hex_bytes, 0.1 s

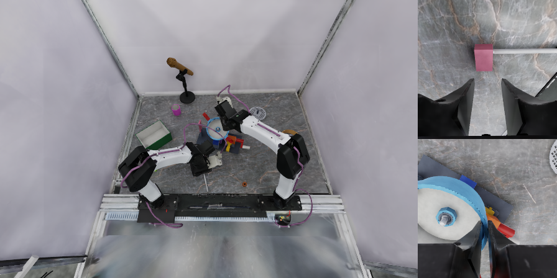R 63 804 543, -7 75 65, 96 -12 24, 8. L -105 936 334, 14 99 2, 21 -1 -98, 35. Camera 971, -4 87 50, 100 5 0

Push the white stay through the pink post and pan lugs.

800800800800800800FFF7FF7FC82D80B7F77F193A
